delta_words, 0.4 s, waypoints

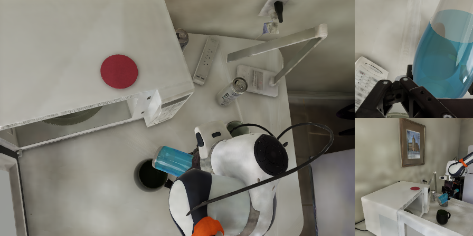R 200 757 72, -14 99 3, -44 -4 -90, 66. Camera 982, 22 94 26, 97 -23 0

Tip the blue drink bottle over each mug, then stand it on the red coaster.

R left 122 down 28 away 31 tipaway 9 ccw 1 tipleft 15 close 39
